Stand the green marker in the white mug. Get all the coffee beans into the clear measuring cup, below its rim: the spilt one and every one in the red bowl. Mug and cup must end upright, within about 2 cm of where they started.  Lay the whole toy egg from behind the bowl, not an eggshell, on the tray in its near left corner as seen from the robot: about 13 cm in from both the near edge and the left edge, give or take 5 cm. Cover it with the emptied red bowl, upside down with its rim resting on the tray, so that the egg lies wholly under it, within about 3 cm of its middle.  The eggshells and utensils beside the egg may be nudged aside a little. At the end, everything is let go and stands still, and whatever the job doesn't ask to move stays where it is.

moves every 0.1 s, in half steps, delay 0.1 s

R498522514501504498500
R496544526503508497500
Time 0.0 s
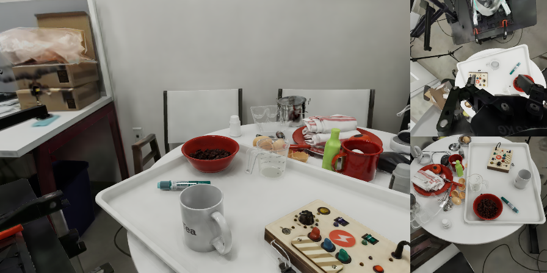C523 R475461347501598478452519585083e389401279

R496568541505512497500
R491584553507514495500
R488590556508516497500
R489568543505514497500
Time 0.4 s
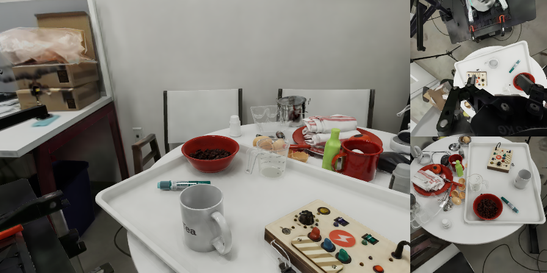C523 R475469352502598480455519587083e390401280

R488566540507514495500
R489568546510516495500
R488578553510516495500
R487564542508514497500
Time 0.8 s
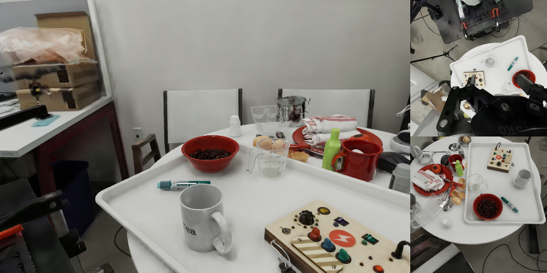C523 R474480358503598482461518590083e391400282

R489568543507514498500
R489570546508516497500
R489578552508518497500
R490564542507514498500
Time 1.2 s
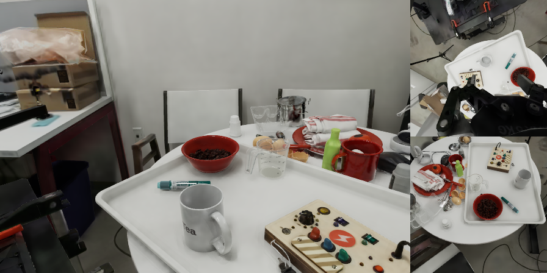C523 R473490364505599485466516593083e394399285

R489568543507514498500
R490570547508516497500
R488580553510518495500
R490566542507514498500
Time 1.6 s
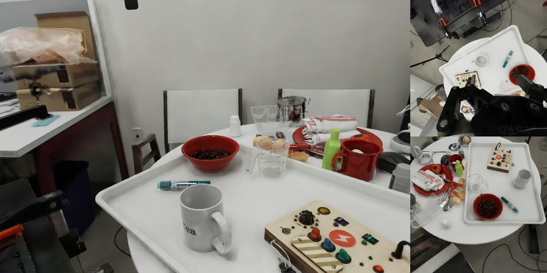C523 R473500371506599487472514595083e398398289

R490568542507514498500
R492570546508516497500
R492578552508518497500
R494564540505514497500
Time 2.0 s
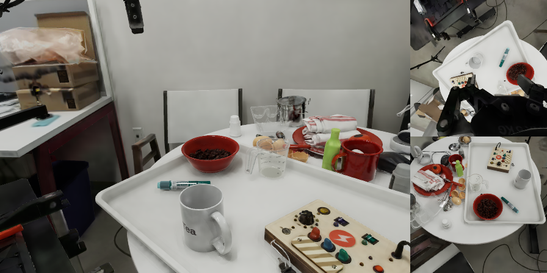C523 R471510377507599490478511597083e403397294

R497568540505514497500
R501570541505516494500
R503580545505516494500
R504566535502512494500
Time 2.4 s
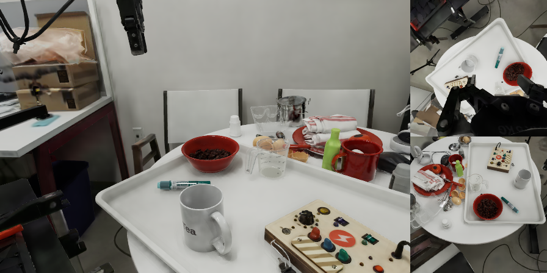C523 R469522385508600494485507599083e410397301

R502570537504512495500
R504572541505514494500
R505578549507516492500
R503564540504514495500
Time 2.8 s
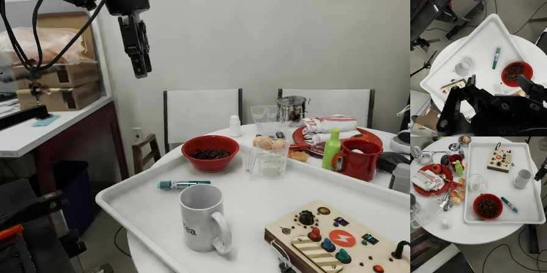C523 R469531389510599495490506599083e417398307

R501570541505512497494
R504574544505512497494
R504584546505514497495
R504570538504512498500
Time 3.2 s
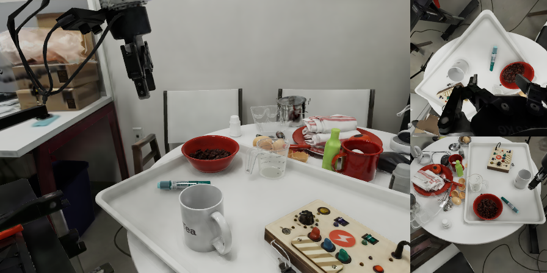C523 R468541394512599497496504600077e426401313

R505574534504510498492
R509574529504510498492
R507566525504508498492
R504562522504508498493
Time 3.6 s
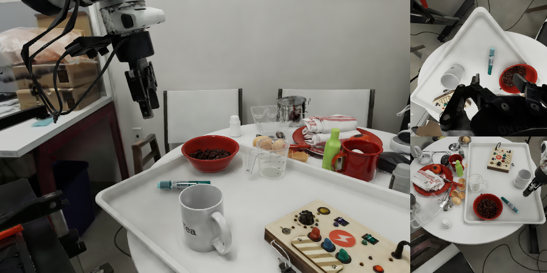C523 R468553397512599498501502600068e436406321

R506554521504506498493
R507546519503506497495
R507536517
R507530514503504497496
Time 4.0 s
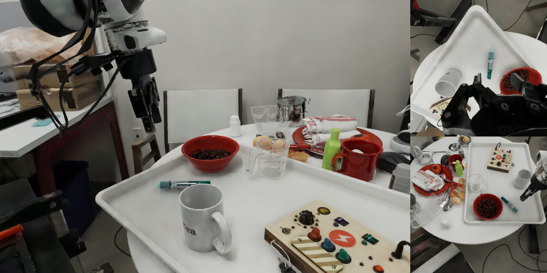C523 R467560399512599498503502600061e441409326

R508524512
R508522509
R508520509
R506516508
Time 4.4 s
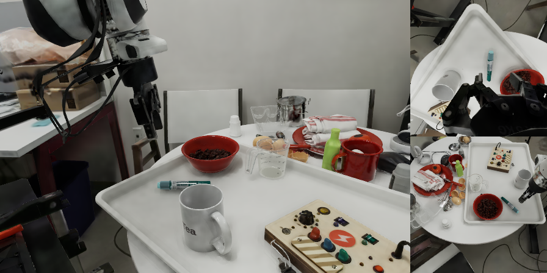C523 R468564399513599498504501600057e443411329

R506514508
R506512508
R506508508
R506506508
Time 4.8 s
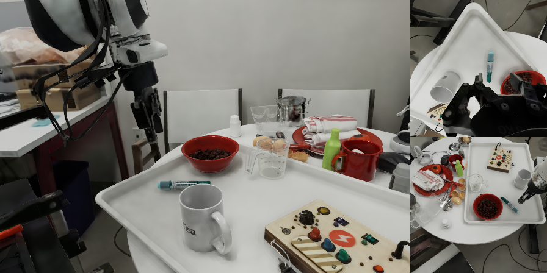C523 R468566399513599498504501600057e444413330

R508504507
R508502507
R506500505
R506500505
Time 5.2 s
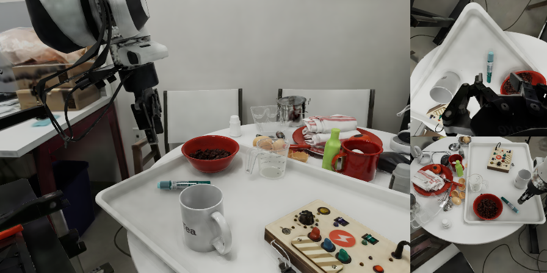C523 R468566400513599498504501600057e444413330

R505500504
R503502503
hold
hold
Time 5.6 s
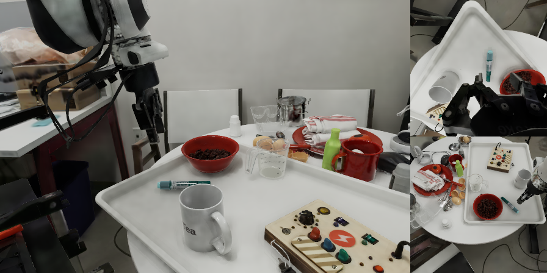C523 R468566400514599499504500600057e444413331

hold
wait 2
R502522501
R502546501
R503574503500502500492
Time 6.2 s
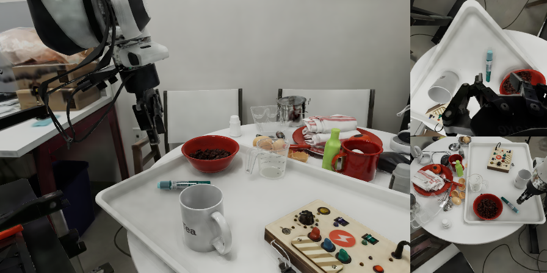C523 R469568400514599499504500600057e445415333

R503594503500502500492
R503590505500502503494
R503594508
R505596510
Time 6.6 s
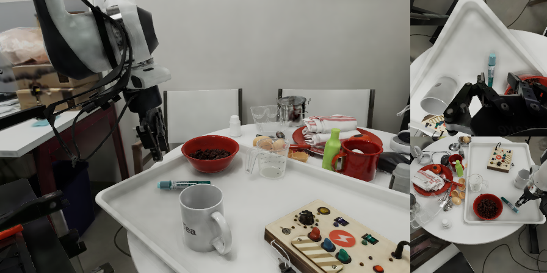C523 R469580400514599499505500600049e448422340

R505582510
R505578510
R503576508
R505560510
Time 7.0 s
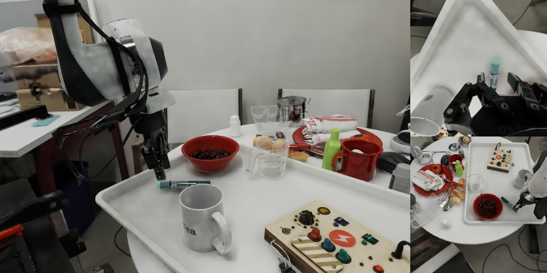C523 R469592400513599499505500600049e450431347

R503548508
R502532510
R503522508
R502512507
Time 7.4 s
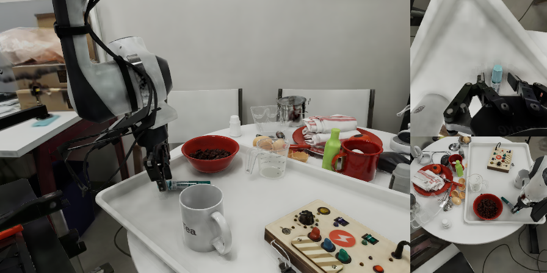C523 R469599400513599499505501600049e451436351

R502508504
R500502503
hold
hold
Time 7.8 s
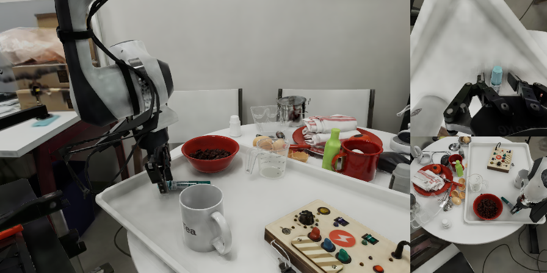C523 R469600400513599499505500600049e451437352

hold
R502500501501500498460
R500500500501500498460
R500500500500500500460
R499500502500500500462
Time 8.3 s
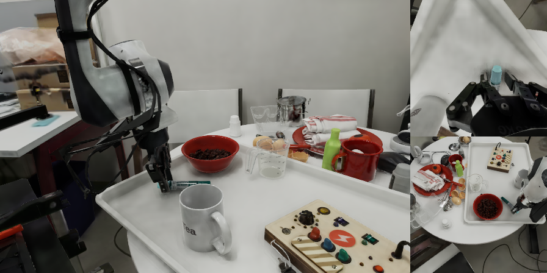C523 R470600401514599500505500600033e450437352

R500500500500500500471
R498500499500500500478
R498500499500500500478
R498500499500500500478
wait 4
R500484500
R500468500
R498442499
R500418497
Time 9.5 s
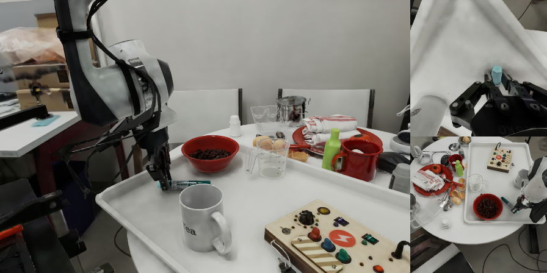C523 R470599401514599500505499600022e450436352

R498412493
R500414484
R500430479492498501490
R497446476492498501490
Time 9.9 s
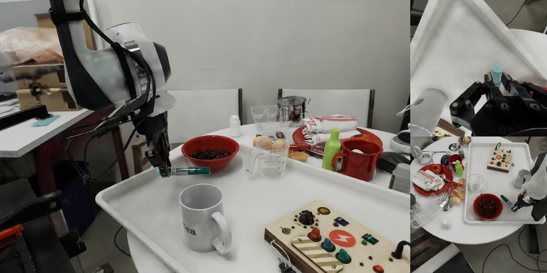C523 R470589404514599503506497600022e449430348

R497464476492498501490
R496474478493498502490
R497480479493498502490
R499482480493498502490
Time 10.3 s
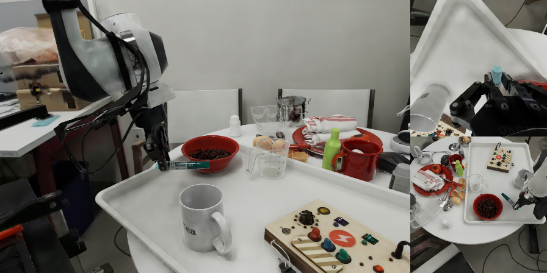C523 R470587403514599502506497600022e449428345

R499482483493498502490
R499482483493498502490
R501482487494498500490
R501486490
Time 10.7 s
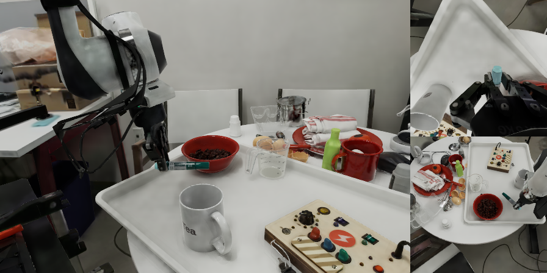C523 R470586401514599500506499600022e449427344

R500492494
hold
hold
R500504503
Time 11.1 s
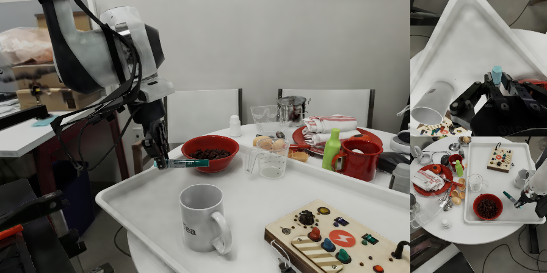C523 R469584400514599499505500600022e449425343

R500504503
R500504503
R500504503
R500504503
R502504504
R502504504
R502504504
R502486501503502508490
R503468500505506515490
R502438494509510526490
R506410487512512535490
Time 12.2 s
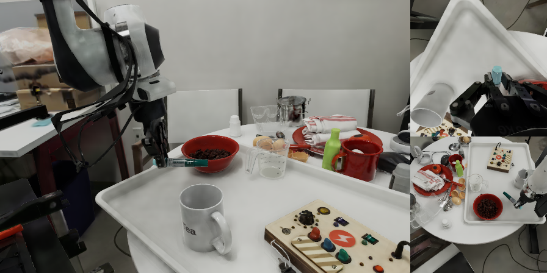C523 R469583402509600500507499600022e451424340

R507386477514514539490
R508376473514514542490
R505376467514514542490
R501382469516514543490
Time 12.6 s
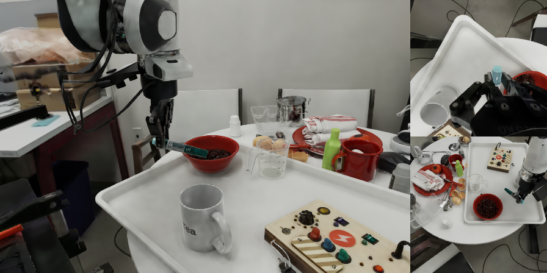C523 R470566401484598509518494598022e459418321

R502394464516514543490
R507406461514516542490
R515424452514516542490
R521436446514518542490
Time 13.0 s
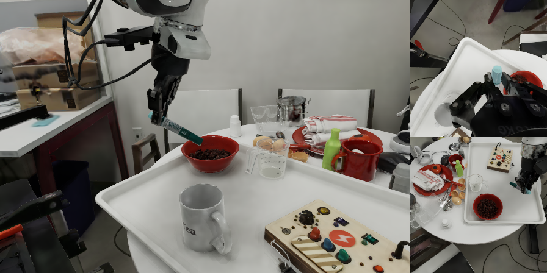C523 R470553397465592517526492596022e461414305

R527452436516518543490
R531462431517518544490
R535474427517520547490
R538480427519520548490
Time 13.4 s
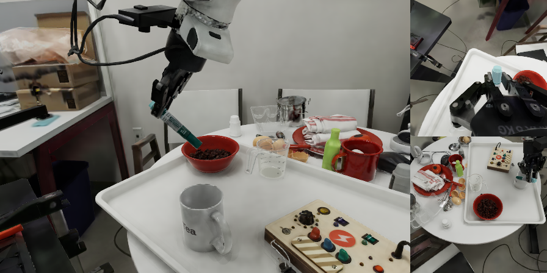C523 R473546386448581526536494593022e462414292

R544482429520520550490
R548484427520522550490
R551488427519522548490
R550490424519522548490
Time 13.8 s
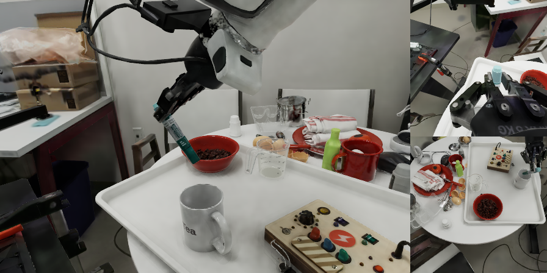C523 R478543373433564537545496589022e467420279

R546522442514518539490
R540552458512514529490
R530580478505508518490
R522598490502504510490
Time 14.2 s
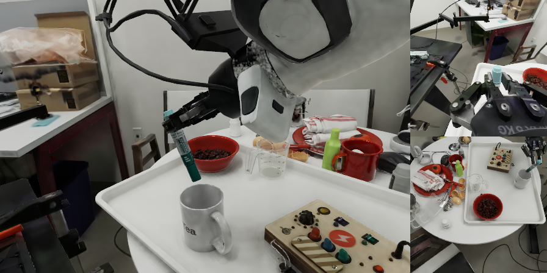C523 R483545363426548548554498584022e472429269

R517580496
R518584495
R522584493493498496490
R523586489491498495490
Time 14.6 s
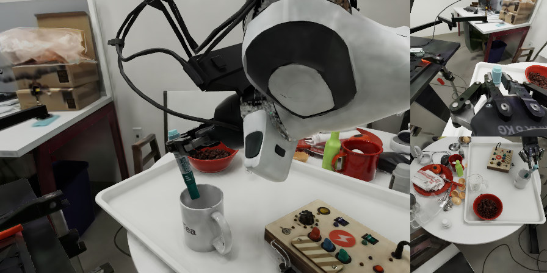C523 R483554363425542551555498584022e478438268

R521572489491498495490
R521568489493498496490
R519564487494498495490
R519562487492500493490
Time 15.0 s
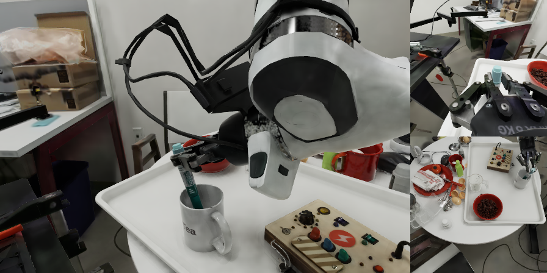C523 R484560363424542550554498584022e481443269

R516560488492500493490
R515558486491500495490
R515554486491498495490
R513554488491498495490
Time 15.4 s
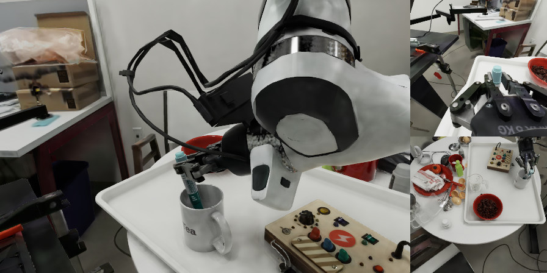C523 R485564363424541551555498584022e483446270

R512552486491498495490
R511548488491498495490
R511544488492498493490
R512542486491498492490
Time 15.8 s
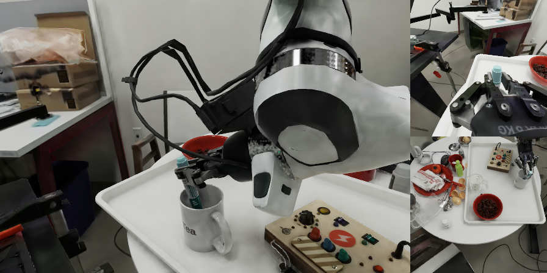C523 R485566363424541551555498584022e484448270

R510540485491498492518
R510538485490498494518
R510536485491498495518
R510536485491498495511
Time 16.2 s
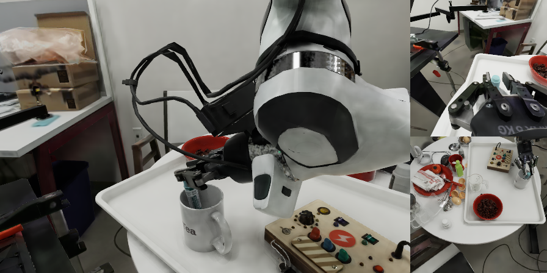C523 R486567364424541551555498584037e484449270

R509536484491498495500
R506530490491500495500
R504520495494500498500
R501510498
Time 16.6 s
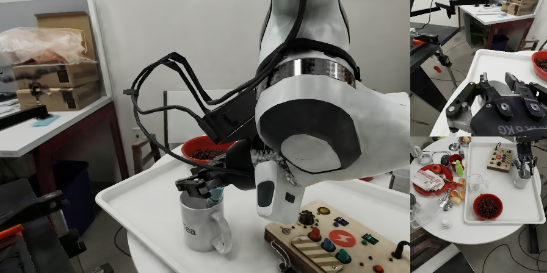C523 R486571362425544549554499584040e485449271

hold
hold
hold
hold
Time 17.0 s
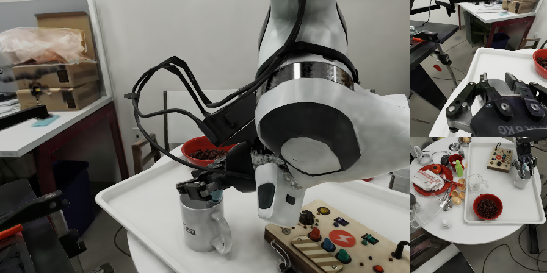C523 R487572362425545548554499584040e485450272

hold
hold
hold
hold
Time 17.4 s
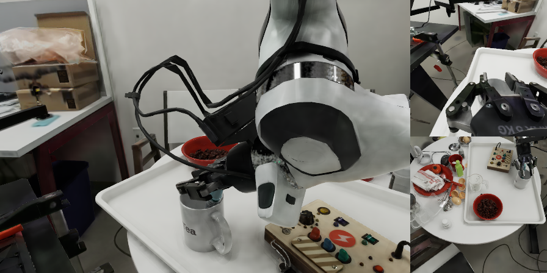C523 R487572362425545548554500584040e485449272

R510476495
R518454489
R540418497495504496500
R557384505492508493500
R558388527488514489506
R553404549482516487507
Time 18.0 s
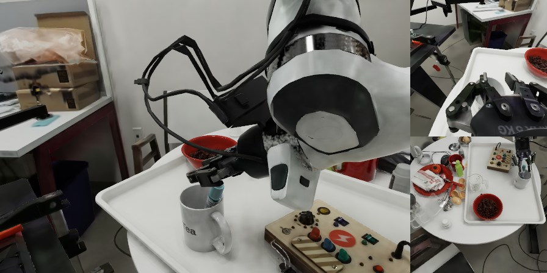C523 R495563364429550550557500582041e483444273

R541428563481518486505
R531458577480520483505
R527478585479522482505
R523488586479522482505
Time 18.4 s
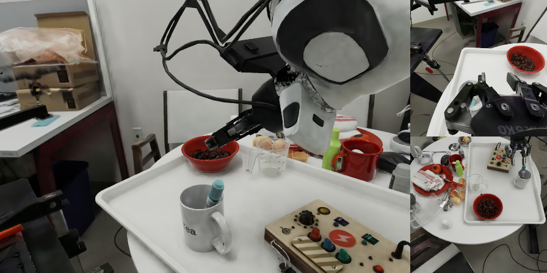C523 R502556373437559550563502577049e480436278

R524490585479524482500
R527488585479524482500
R529488579479524482500
R532490579479524482509
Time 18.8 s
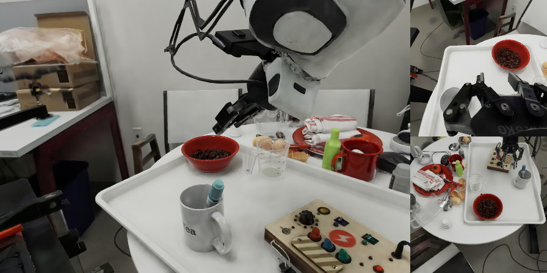C523 R507556387449570550572503570051e479433288

R536492577479524482509
R539492577479524482507
R542492579479524482504
R544492581477524480500
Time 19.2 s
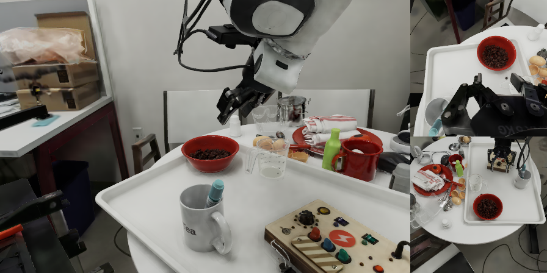C523 R511556401461579548579502561061e478430299

R545492579477524480500
R545494579476522479505
R546494578476522479505
R546496578477522480500
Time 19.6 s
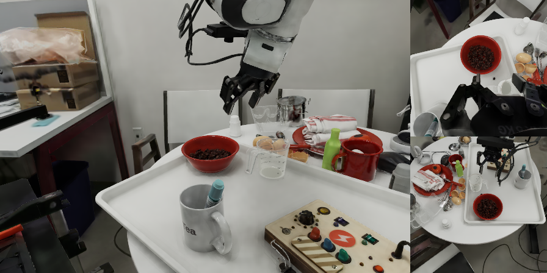C523 R517556415475587543586500551068e474430313

R546496578477522480500
R548498579477522480500
R549500580477522480500
R549506583479522482509
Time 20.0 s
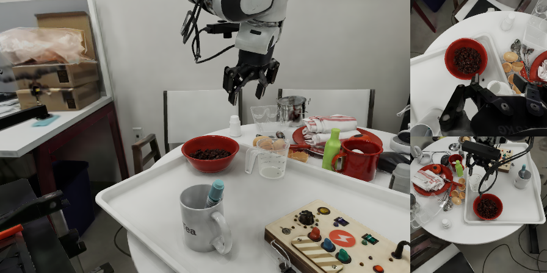C523 R522554427489593535591496542070e469431327

R550516586479522482509
R548524585478522483507
R546544578478520486500
R544560574478518489500
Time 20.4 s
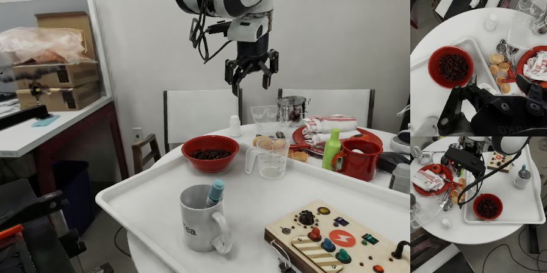C523 R528554440503596527594488532079e464437340

R546574569481518488500
R540590551484514491500
R535594536488510495500
R527590521491506498500
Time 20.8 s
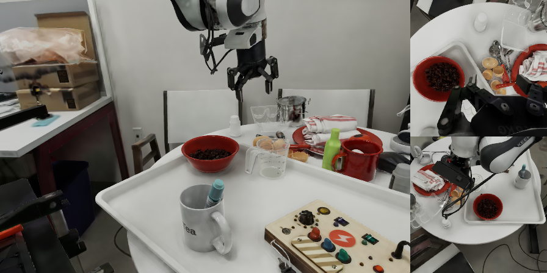C523 R532562450511598519596485525079e462449351

R523576510493504499500
R520560504494502500500
R514548502
R510540501
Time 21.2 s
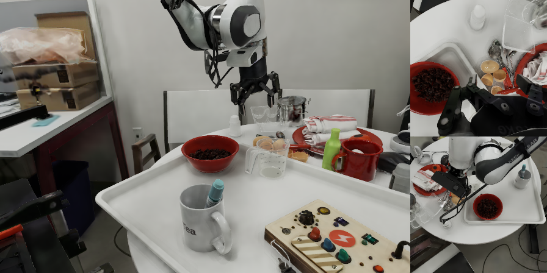C523 R534573453512598518596484523079e462460355

R507534498493500502500
R504532495493500502500
R502530494493500502500
R502530494
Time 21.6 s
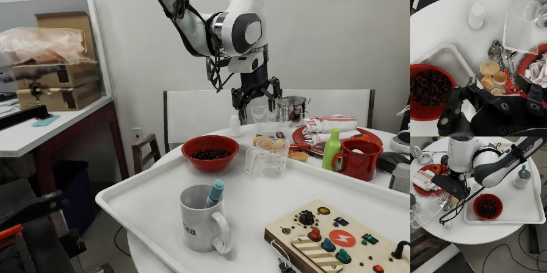C523 R535576454513598517596483523079e463464356

R501530493
R502528491
R502522491
R501516490
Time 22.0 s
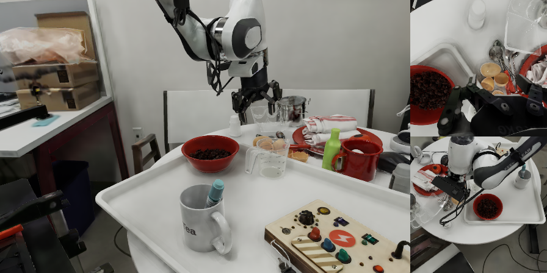C523 R535578454513598517596483524079e463466356

R501512490
R501512490
R499512489
R499510492
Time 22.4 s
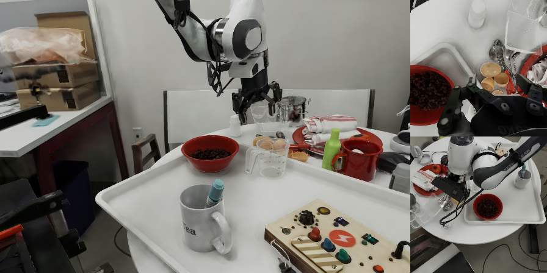C523 R535579454512598516596484524079e463467356

R500508494
R500504497
hold
hold
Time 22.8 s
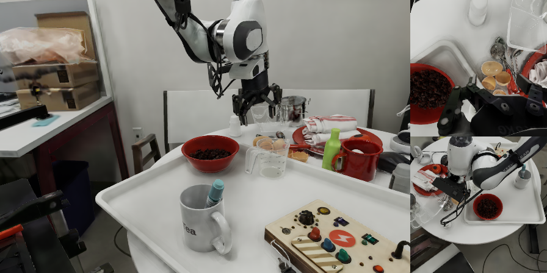C523 R535580453512598515596485524079e463469356

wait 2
R502512501501494498500
R506526502500488497500
R509542505501484496500
R512554508502478494500
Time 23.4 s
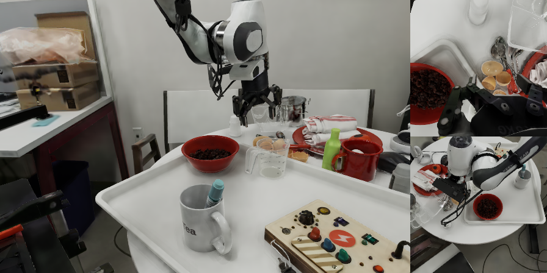C523 R535582452512598514596485525079e463470356

R514556512504482495500
R515552516504486495500
R515546519505490497500
R515542519505492497500
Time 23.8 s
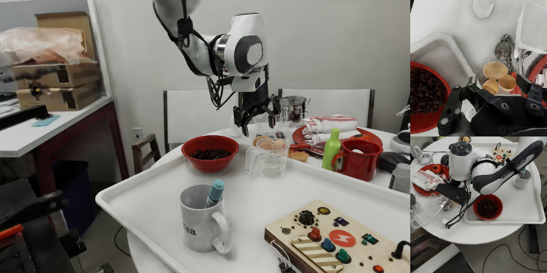C523 R536589452512598514594484530079e463477357

R514538518504492498500
R511536518504492498500
R511530515504492498500
R509526514503494500500
